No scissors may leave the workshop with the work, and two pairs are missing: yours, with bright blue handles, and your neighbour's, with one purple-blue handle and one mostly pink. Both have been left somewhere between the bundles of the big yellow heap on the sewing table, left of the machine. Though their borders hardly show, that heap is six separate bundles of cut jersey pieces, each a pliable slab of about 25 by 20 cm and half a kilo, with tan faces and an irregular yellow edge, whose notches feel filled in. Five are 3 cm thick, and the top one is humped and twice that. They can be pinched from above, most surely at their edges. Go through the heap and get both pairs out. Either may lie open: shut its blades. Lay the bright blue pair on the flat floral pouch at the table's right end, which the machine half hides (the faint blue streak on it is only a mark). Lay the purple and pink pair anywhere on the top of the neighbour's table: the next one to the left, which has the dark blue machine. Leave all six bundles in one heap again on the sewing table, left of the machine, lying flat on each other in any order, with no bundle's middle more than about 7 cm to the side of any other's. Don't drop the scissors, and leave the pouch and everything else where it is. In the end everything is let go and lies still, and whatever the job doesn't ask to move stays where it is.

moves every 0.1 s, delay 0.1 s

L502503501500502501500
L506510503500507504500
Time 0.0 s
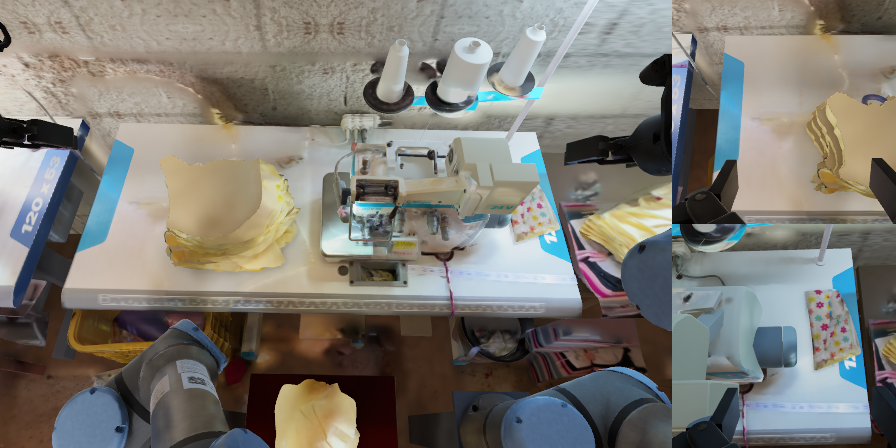C563 R600621341501589546600500498087 L395618345500587550600501499087

L513520505499516508500
L521531507499524512500
L529540508499531515500
L535548507500536518500
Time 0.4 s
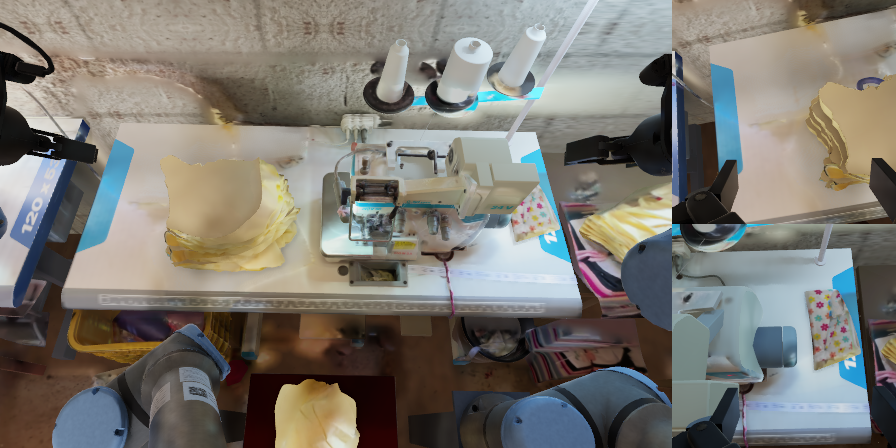C563 R600621341501589546600500498087 L402628347501587549595514473087

L541552504501540520500
L545556500501543522500
L549557496502544522500
L549556491502544522500
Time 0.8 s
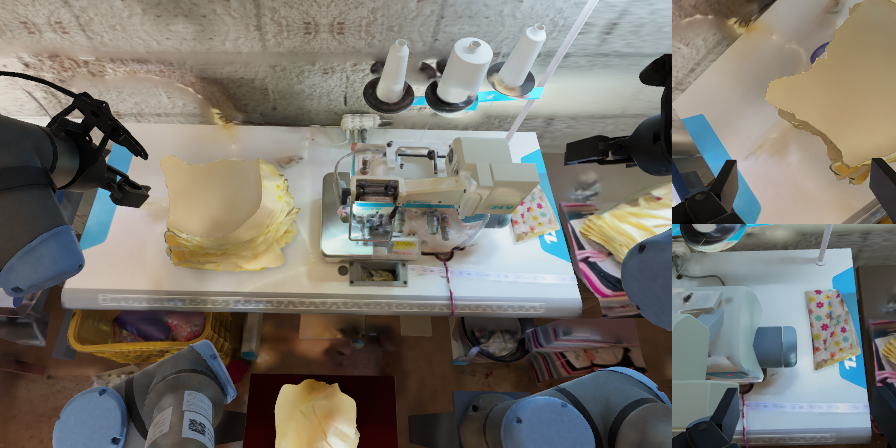C563 R600621341501589546600500498087 L418648348503588548562536430087

L548554487503542521500
L544549483503539520500
L539544482503534517500
L532535482503528514500
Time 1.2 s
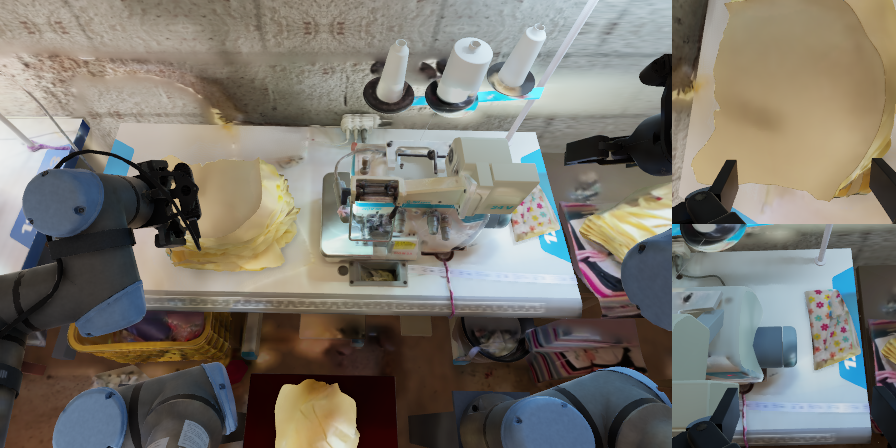C563 R600621341501589546600500498087 L432664343506587549517547414087

L524527485502522511500
L515517490502514507500
L506507495501506503500
L501502499
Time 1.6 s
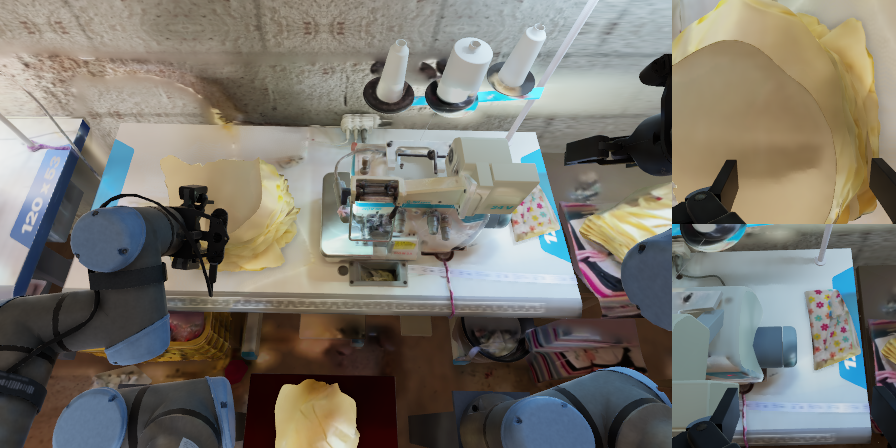C563 R600621341501589546600500498087 L441674339507587550488550414087

hold
hold
hold
L500501499500500500460
L500502498500500500460
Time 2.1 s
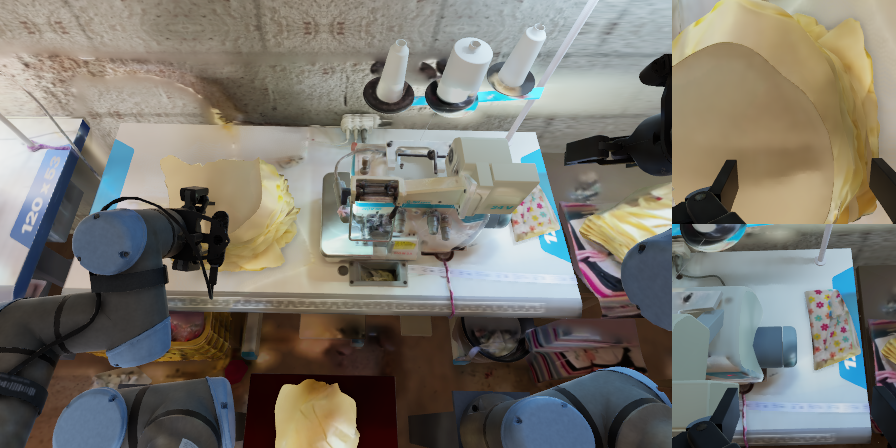C563 R600621341501589546600500498087 L441674339507587550488550414087

L500504498500500500460
L500505499500500500460
L500506500500500500474
L500507500500500500485
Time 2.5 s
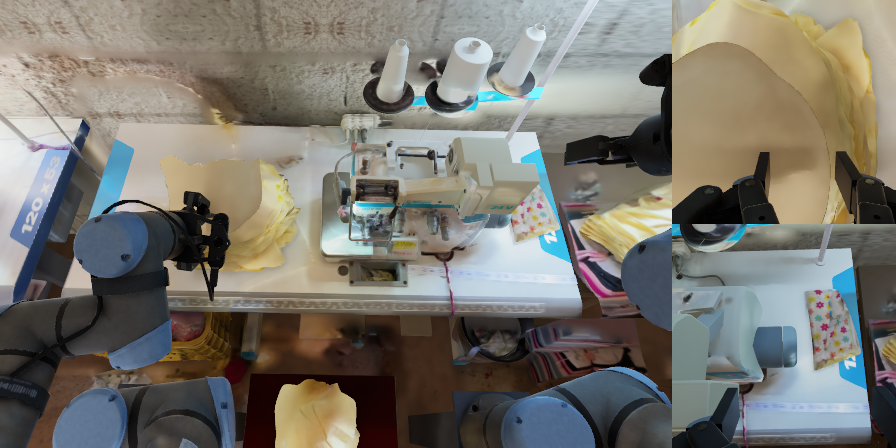C563 R600621341501589546600500498087 L441675338507586550488550414042

L500506500500500500462
L500504500500500500468
L500502500499500500468
L500501500500500500483
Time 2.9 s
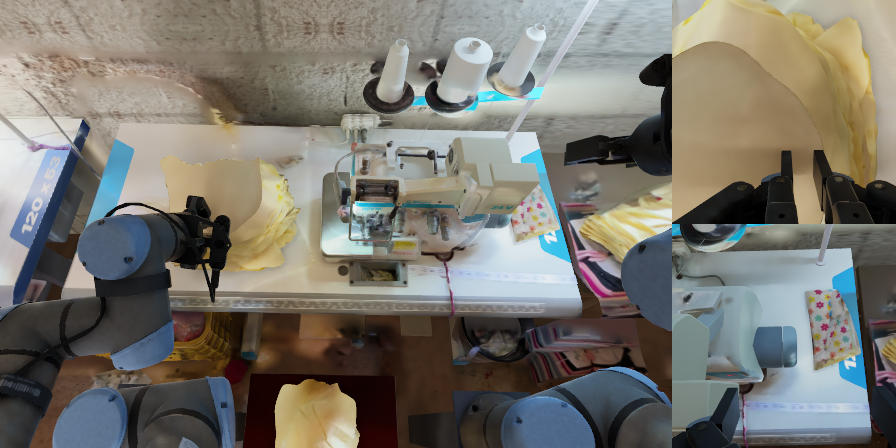C563 R600621341501589546600500498087 L441677338507586550488550414009

L500500500500500500490
L500500500500500500490
L501490502500500500490
L501480504
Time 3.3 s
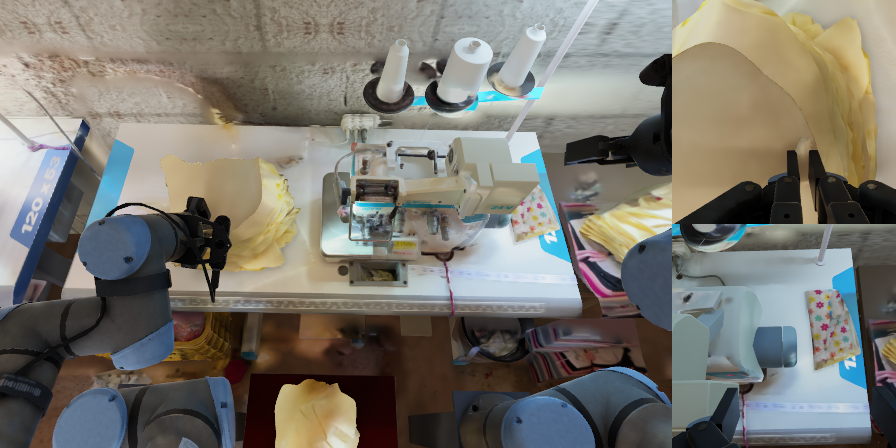C563 R600621341501589546600500498087 L441676338507587549488550414009

L501482503
L501492501
hold
hold
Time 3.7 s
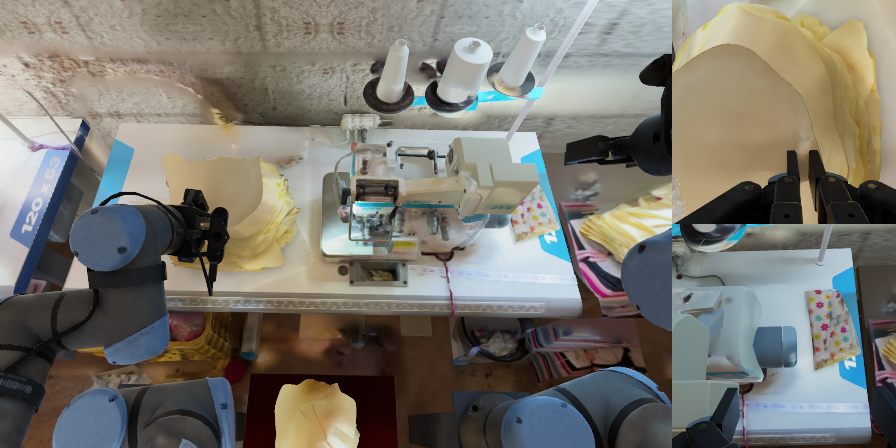C563 R600621341501589546600500498087 L441672339507587550488550414009

hold
L501486505
L501473510
L503454521
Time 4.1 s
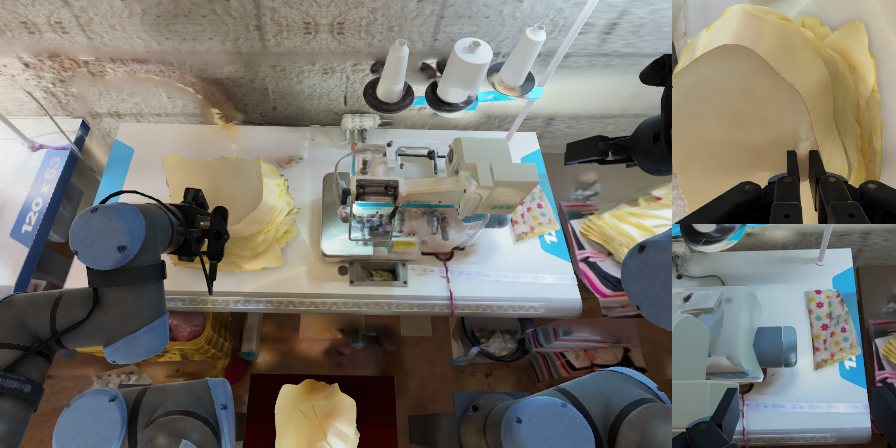C563 R600621341501589546600500498087 L441669340507586550488550414009

L504448528
L507446539496500501490
L507452544491500501490
L508459551489499502490
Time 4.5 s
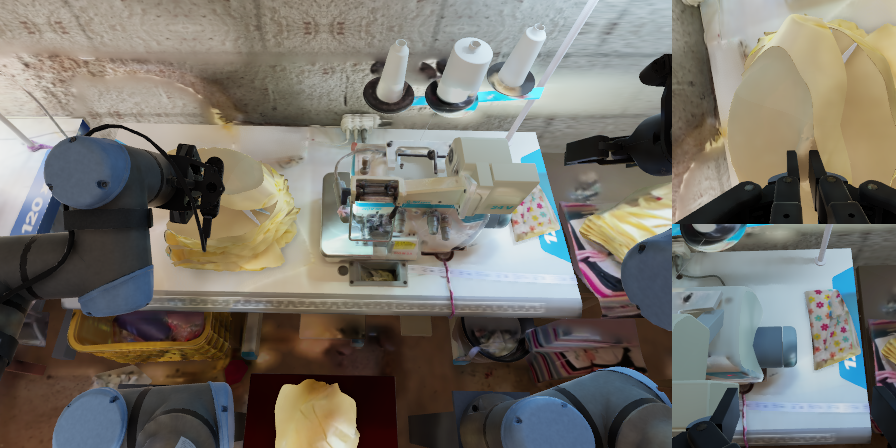C563 R600621341501589546600500498087 L443649353506589546488546412009

L508463554489499502490
L509466555489499502490
L508465554489499501490
L508465553489498501490
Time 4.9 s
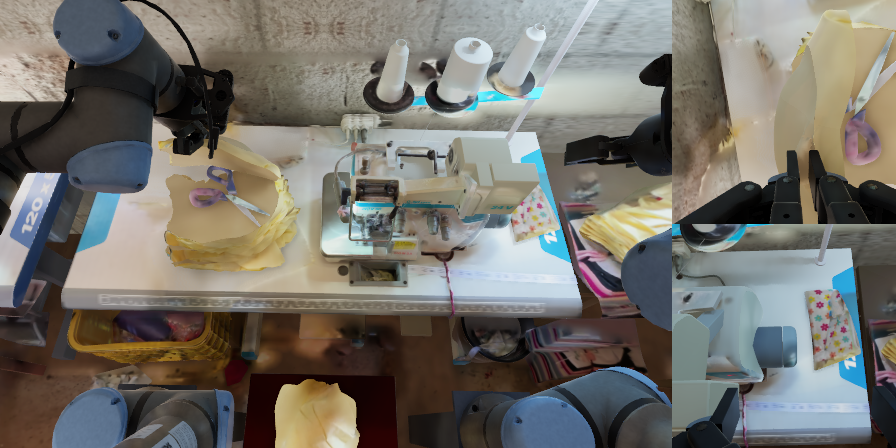C563 R600621341501589546600500498087 L446636373504595532488533406009

L508465553490498502490
L508465553489499502490
L508465553489499502490
L505477534493499501490
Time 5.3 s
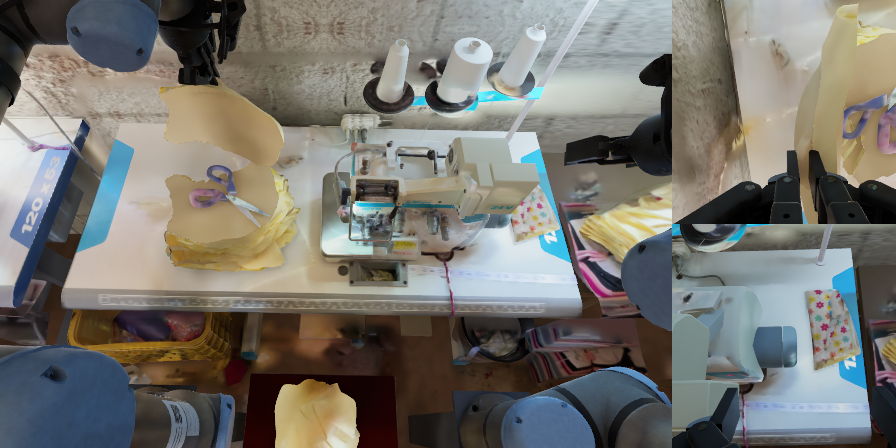C563 R600621341501589546600500498087 L448625390502598521489521403009

L503491514
L500501498
hold
hold
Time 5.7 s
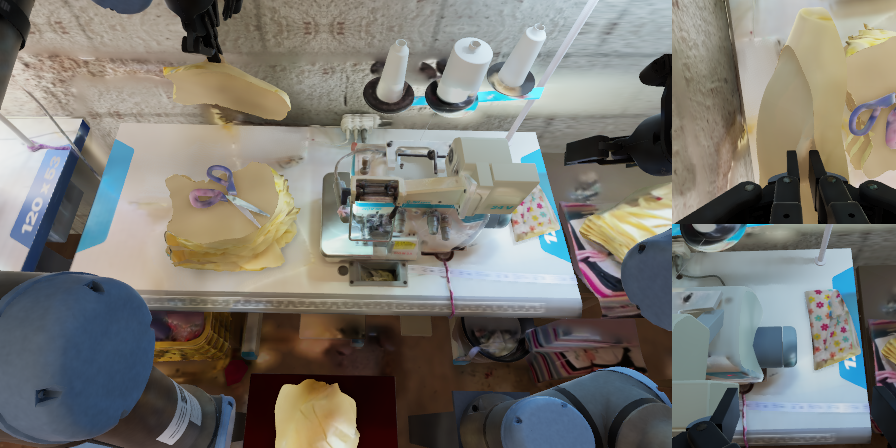C563 R600621341501589546600500498087 L449621396501599516490516402009

hold
L487509511
L452535539
L403571568
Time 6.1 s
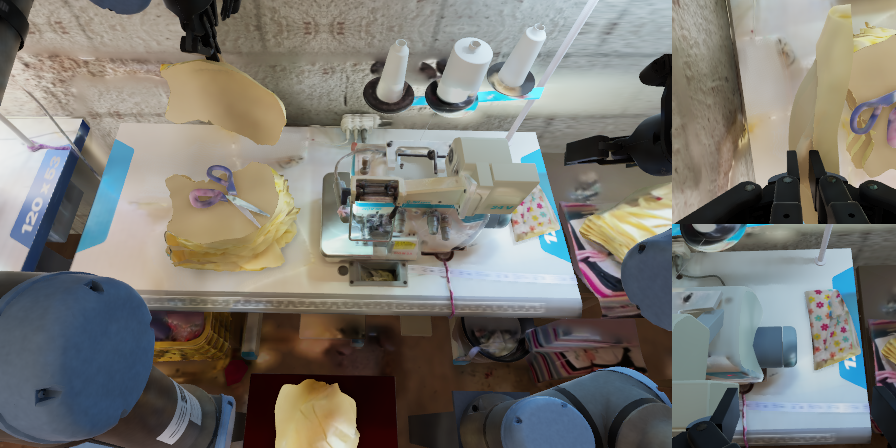C563 R600621341501589546600500498087 L446623398501599517490517402009

L420558552
L400570548
L382580542
L393571535
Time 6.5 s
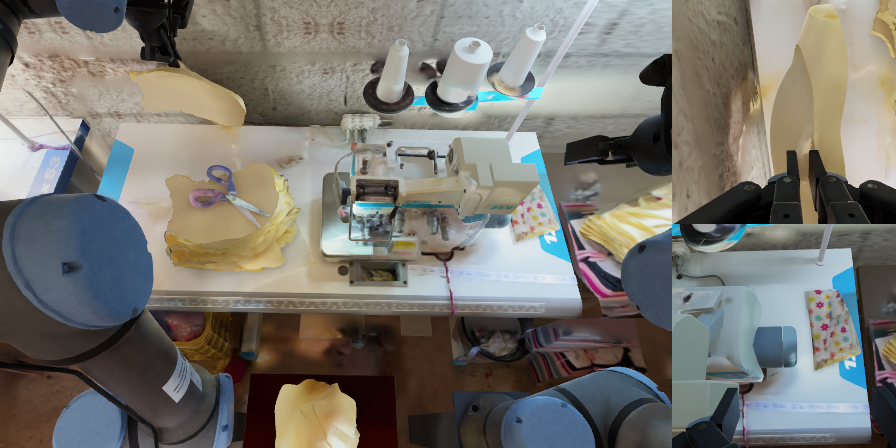C563 R600621341501589546600500498087 L405652420501599517490517402009

L412559517
L441540508
L448534506
L488510502
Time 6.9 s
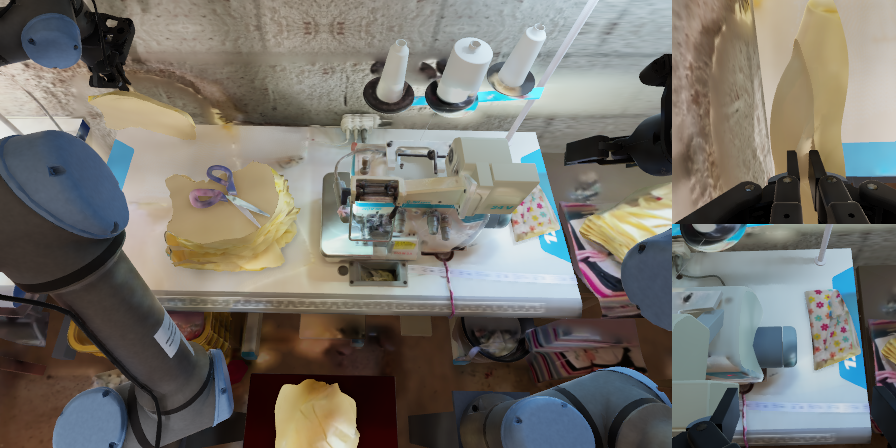C563 R600621341501589546600500498087 L379669425501599517490517402009

hold
hold
hold
L498502496
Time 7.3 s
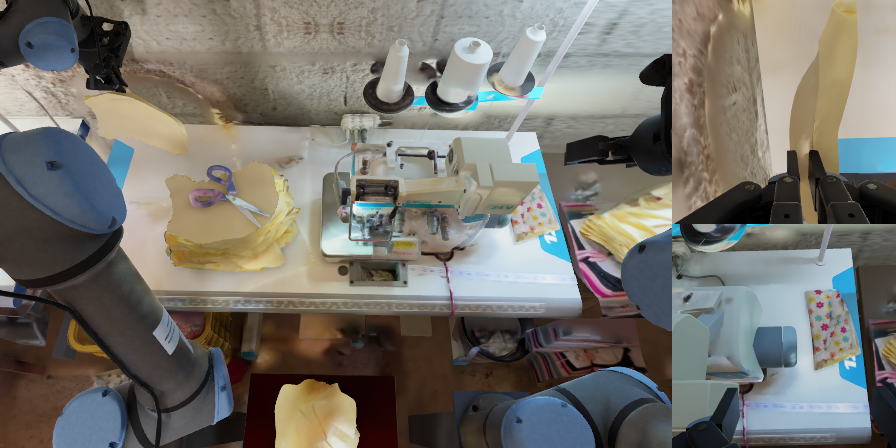C563 R600621341501589546600500498087 L379669425501599517490517402009

L493504483
L487508464
L482510447
L481515433
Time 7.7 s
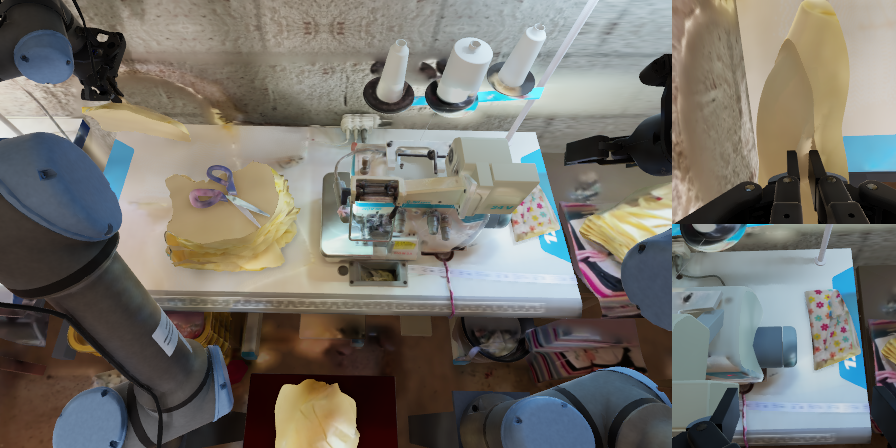C563 R600621341501589546600500498087 L375672414501599516490516402009

L483520423
L489524418
L495527418
L500529422
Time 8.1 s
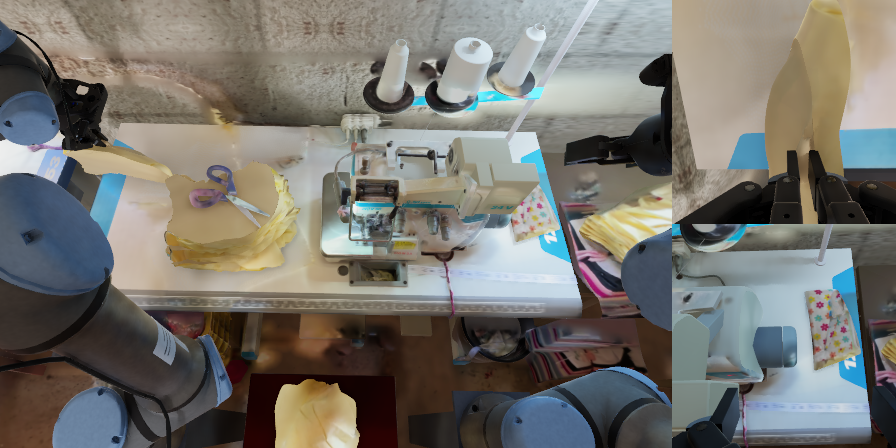C563 R600621341501589546600500498087 L371681385501599517490517402009

L504528432
L506523448
L505514468
L503506486
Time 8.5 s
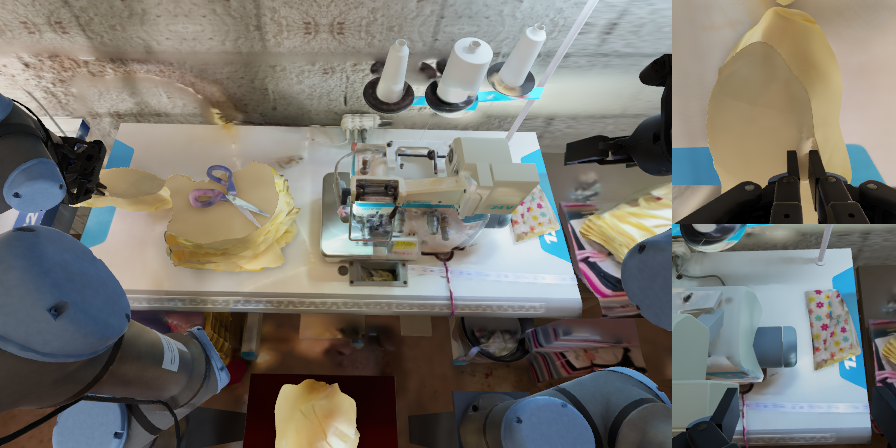C563 R600621341501589546600500498087 L372689366501599517490517402009

L500501497
hold
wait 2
L499508499
L497528496
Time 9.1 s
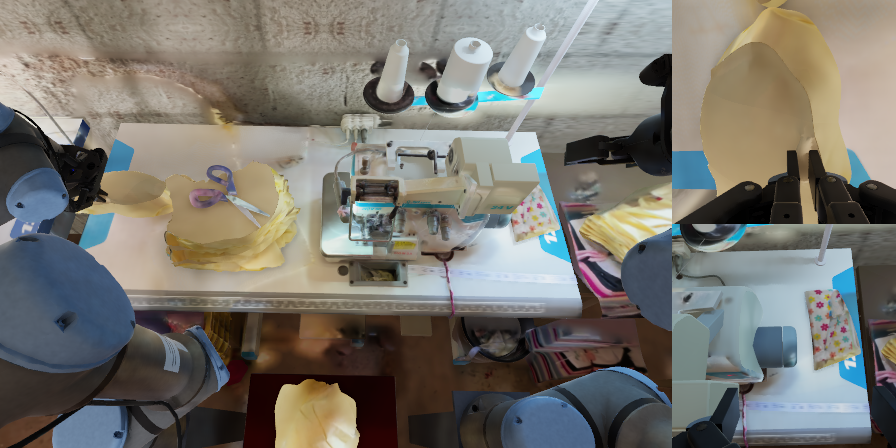C563 R600621341501589546600500498087 L372690364501599517490517402009

L496552490
L497565485
L501561483
L502542486
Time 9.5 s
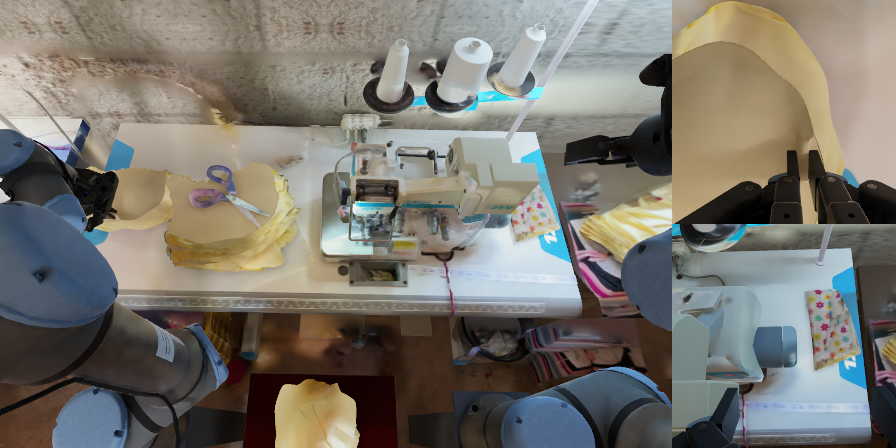C563 R600621341501589546600500498087 L371710360501599517490517402009

L502520492
L501506497
hold
hold
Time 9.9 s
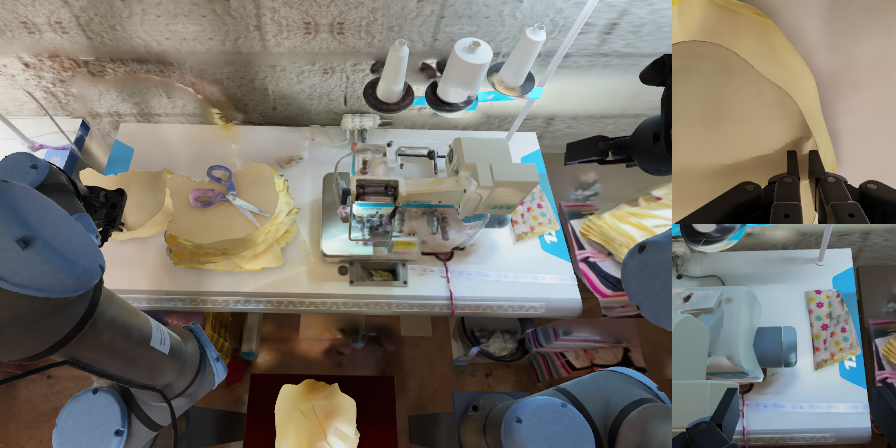C563 R600621341501589546600500498087 L372715358501599517490517402009

hold
L501500499500500499536
L501500499500500499536
L500495500500500499537
L499491500500500500527
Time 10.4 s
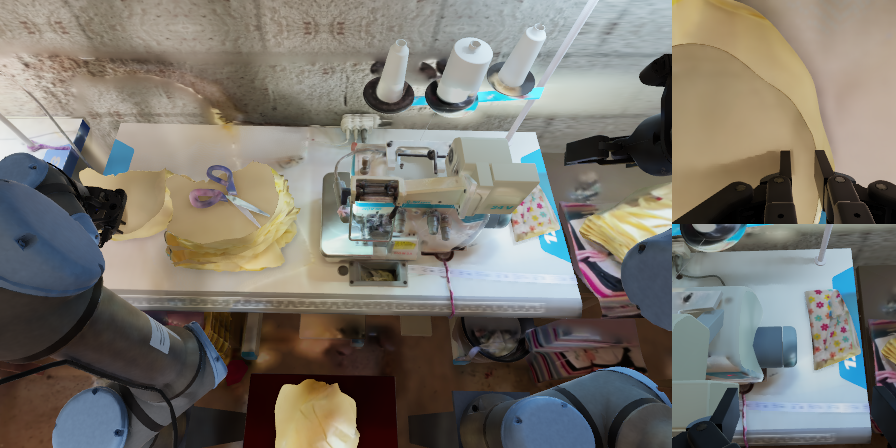C563 R600621341501589546600500498087 L372715358502599517490517402030

L503476501501500500515
L507466500
L519457501500504501526
L527458500498508501526
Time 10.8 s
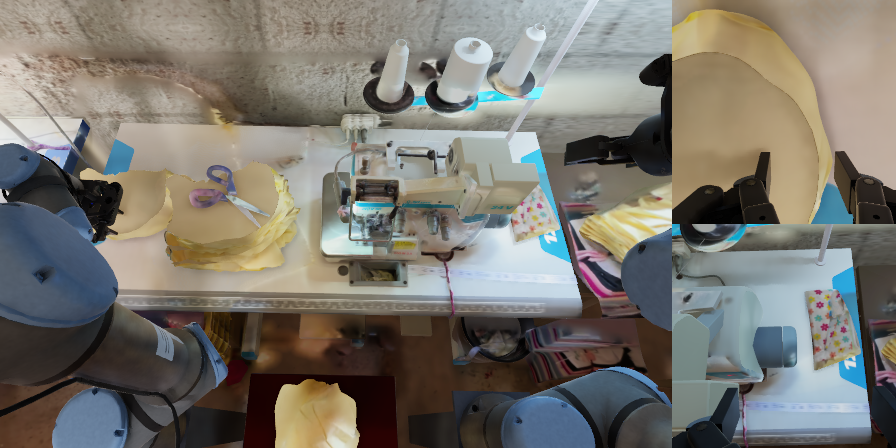C563 R600621341501589546600500498087 L375705357502599517489517402045

L537458500497511501526
L541458500497511501514
L545458500497510502500
L545458500497510502500
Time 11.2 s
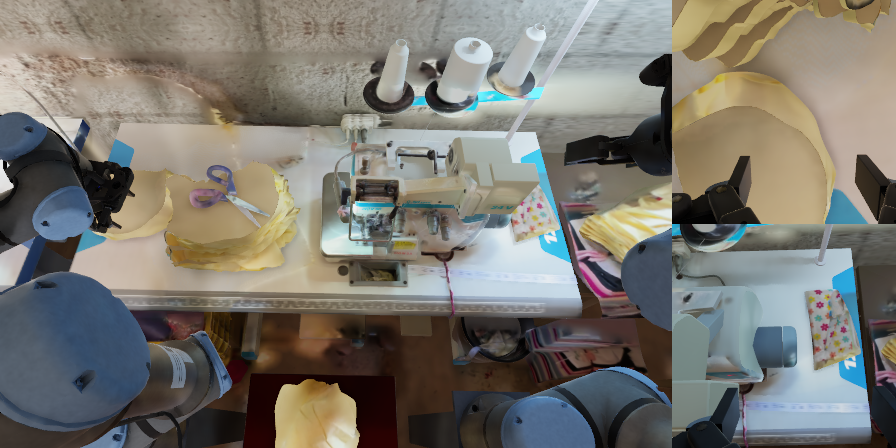C563 R600621341501589546600500498087 L390690357503599512475513404072

L544458499497510501500
L544458500497511501500
L545458499497511501500
L545459500498511501500
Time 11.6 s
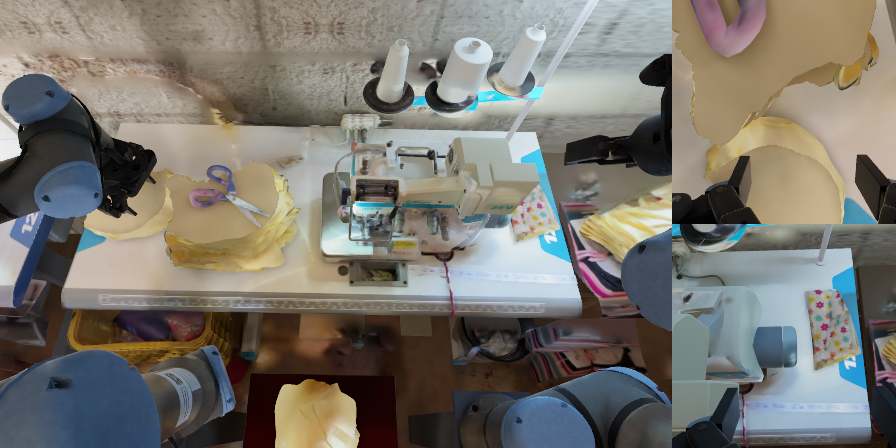C563 R600621341501589546600500498087 L406675357503600508463508408072

L545459499498510501500
L544458500497510501500
L545458499497511502500
L545458499497511501500
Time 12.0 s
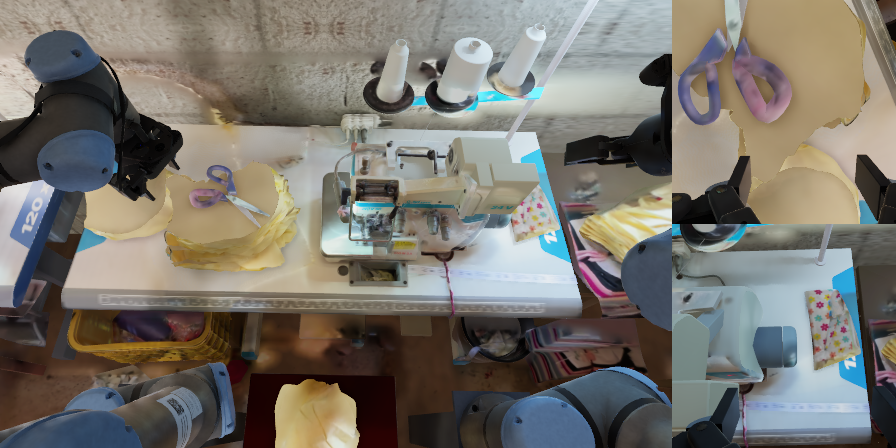C563 R600621341501589546600500498087 L422660357502600504451504413072

L545460499497511501500
L544459499497510501500
L528474500498507501500
L512489500
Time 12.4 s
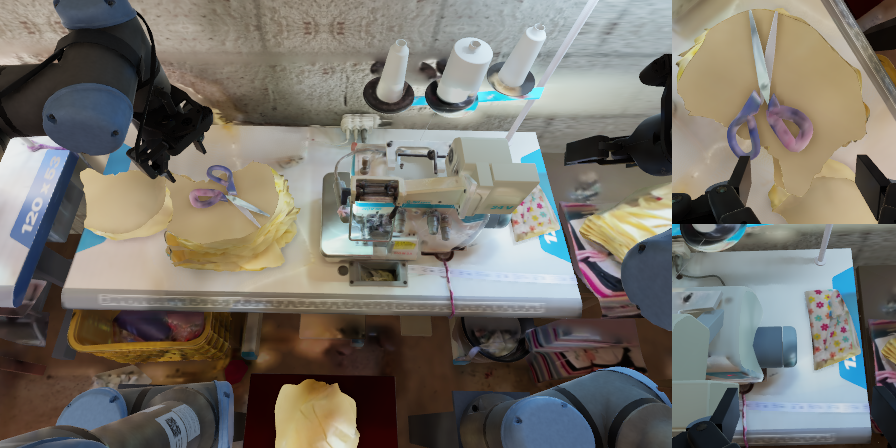C563 R600621341501589546600500498087 L438647357501600500440501420072

hold
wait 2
L502510503
L508536509
L517568512
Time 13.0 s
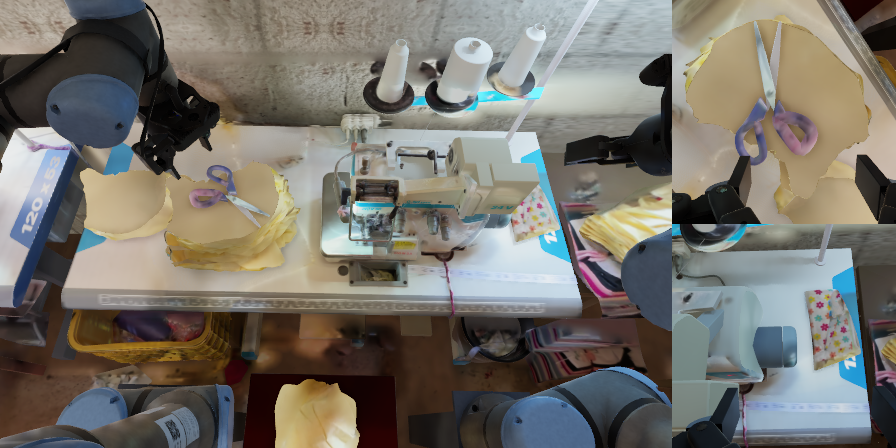C563 R600621341501589546600500498087 L438651358501600500440501420072

L523587509
L523584502500501501500
L516560497
L508529497
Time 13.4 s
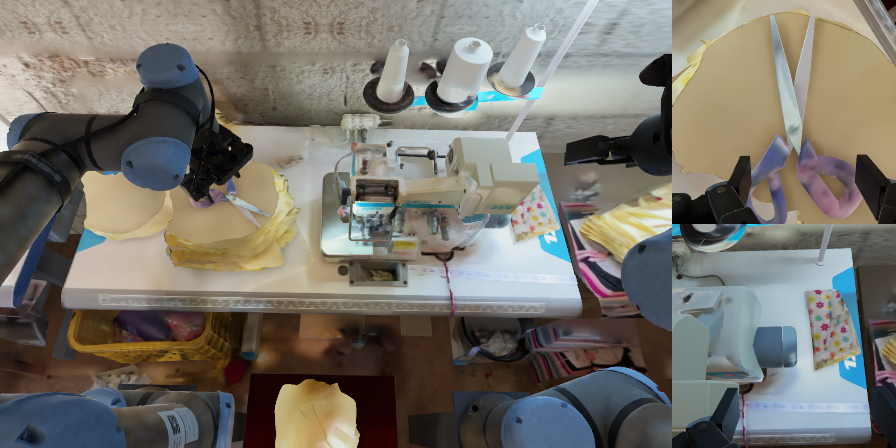C563 R600621341501589546600500498087 L446680360500600500439500421072

L502507499
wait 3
L500501500
L500502500501499499500
L500503500
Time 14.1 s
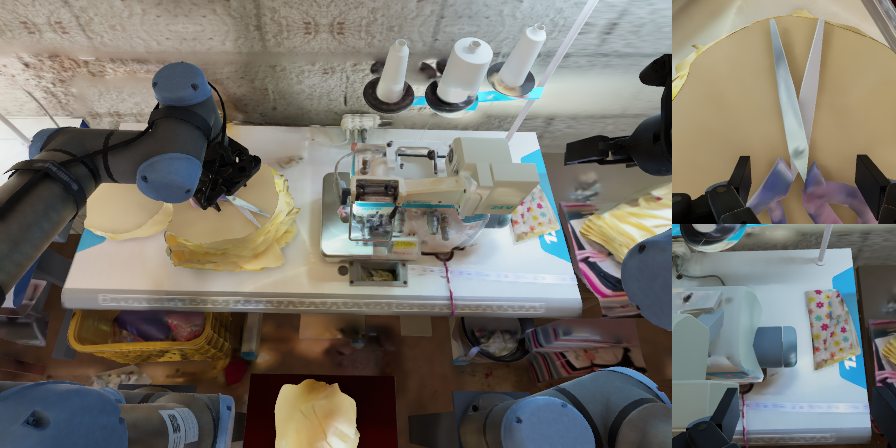C563 R600621341501589546600500498087 L447682360500600500439500421072

L500503500502499498500
L500502500
L500501500502500498500
L500501500
